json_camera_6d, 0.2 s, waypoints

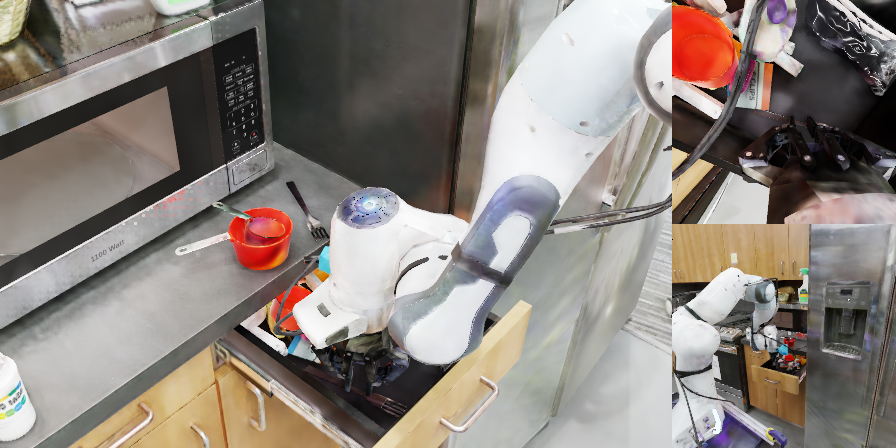R 34 229 1062, 0 72 69, 97 18 -18, 28. Camera 720, 0 -78 -63
{"arm": {"position": [0.034, 0.229, 1.062], "rotation": [0.255, -0.671, 0.696, 0.967, 0.180, -0.181], "gripper": 0.028}}

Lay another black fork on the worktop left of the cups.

{"arm": {"position": [0.051, 0.230, 1.059], "rotation": [0.211, -0.665, 0.716, 0.977, 0.129, -0.168], "gripper": 0.028}}
